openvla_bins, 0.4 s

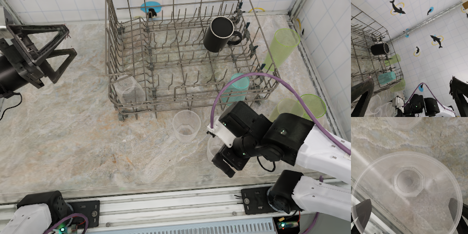R 145 98 642, -22 26 94, 63 -70 34, 95. L -203 -135 416, 78 -56 29, 29 -9 -95, 96. Camera 686, 0 -44 -90

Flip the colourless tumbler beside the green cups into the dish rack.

129 127 123 128 129 127 163 139 129 128 119 137 115 255
